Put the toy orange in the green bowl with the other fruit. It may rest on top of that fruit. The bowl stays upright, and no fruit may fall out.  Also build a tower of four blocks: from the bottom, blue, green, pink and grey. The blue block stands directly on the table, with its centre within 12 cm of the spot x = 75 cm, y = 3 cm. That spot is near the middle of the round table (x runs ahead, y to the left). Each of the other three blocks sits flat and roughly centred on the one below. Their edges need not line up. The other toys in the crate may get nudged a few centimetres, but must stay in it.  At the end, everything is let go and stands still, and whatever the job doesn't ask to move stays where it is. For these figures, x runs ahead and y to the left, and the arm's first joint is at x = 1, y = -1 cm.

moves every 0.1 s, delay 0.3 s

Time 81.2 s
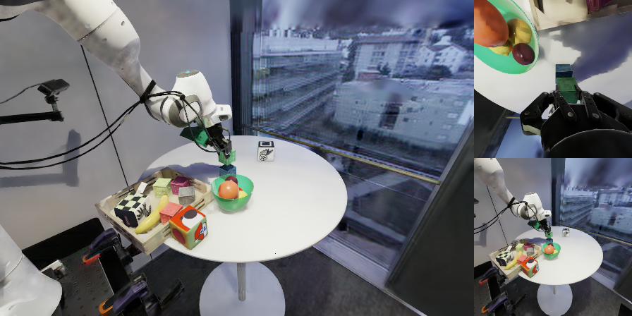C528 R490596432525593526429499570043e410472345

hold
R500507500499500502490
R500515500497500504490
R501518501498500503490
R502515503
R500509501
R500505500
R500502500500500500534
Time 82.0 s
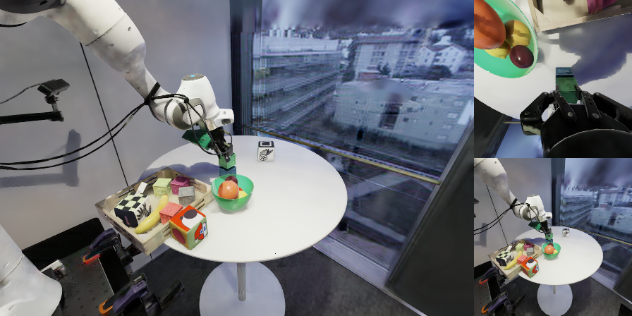C528 R490601432521595524429499570043e411474347

R500502501500500500534
R500502501500500500534
R501501500500500500526
R501501500500500500517
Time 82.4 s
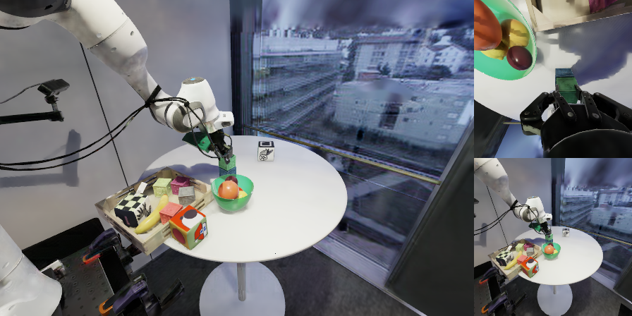C528 R489603432521595524429498570047e412475348

R501501500500500500508
hold
hold
hold
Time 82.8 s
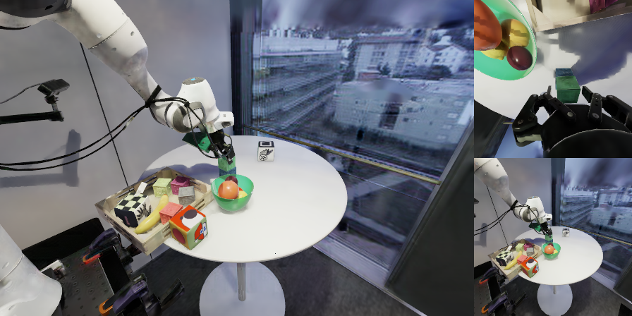C528 R490603432521595524429498570077e412475348

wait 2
R498490498
R495480495
R485468489499506502485
R476465484498513504485
R462479481497521506489
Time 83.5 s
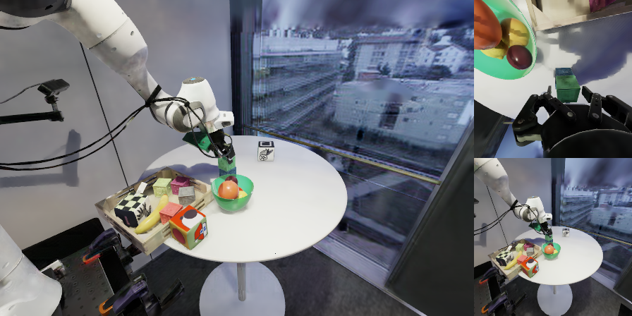C528 R489601432522595524428498570076e411474347

R454494479497527508500
R451506478496529508500
R452505479497528508500
R453506478497528508500
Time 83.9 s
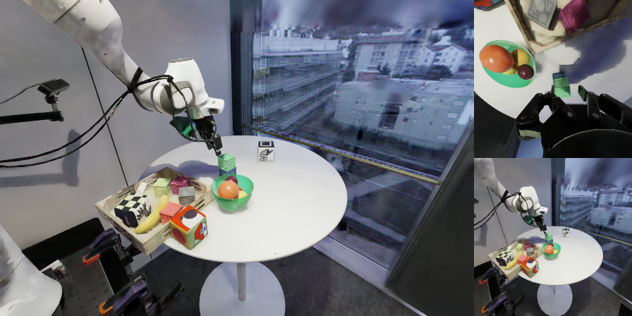C528 R478591426519597518447495585061e402467338

R453508478497528508500
R455513480496528508500
R456516483497528508500
R470520488498522507500
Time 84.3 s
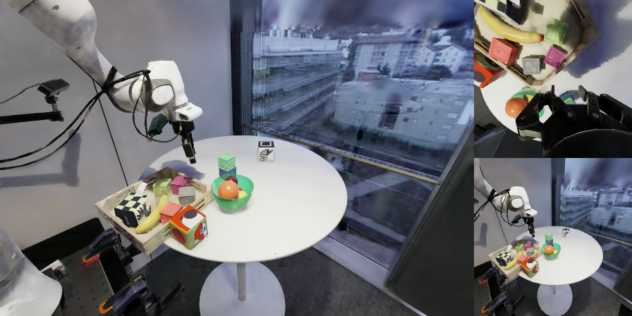C528 R458594418511599507487494599061e396463332

R481521492499517505500
R495513497499509503500
R498505499
R500498500
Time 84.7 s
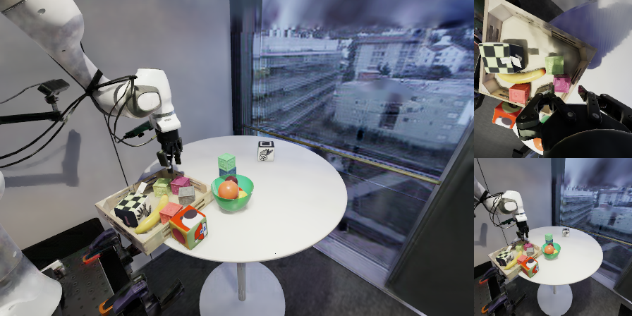C528 R442601412502600501524499597061e394462331

R500498499
hold
hold
hold
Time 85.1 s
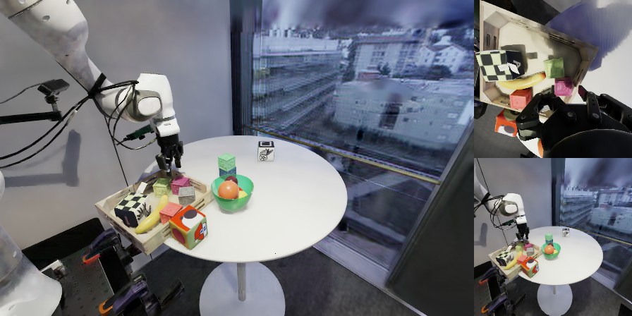C528 R442603412500600500529500596061e394463333

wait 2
R500510499
R500520499
R501527501
R501526502
